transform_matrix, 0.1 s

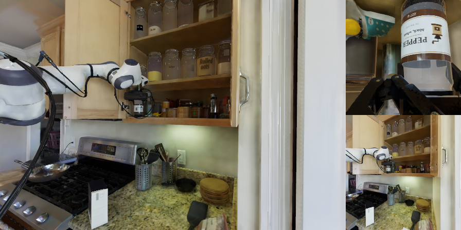R 838 194 614, 69 44 -57, -53 85 0, 63. Camera 44 -480 530, 90 44 0, 44 -90 1
matrix: -0.485 -0.533 0.693 0.838 -0.306 0.846 0.436 0.194 -0.819 -0.001 -0.574 0.614; gripper: 0.063

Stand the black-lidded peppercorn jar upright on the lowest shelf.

matrix: -0.491 -0.533 0.689 0.839 -0.307 0.846 0.436 0.193 -0.815 0.002 -0.579 0.612; gripper: 0.024
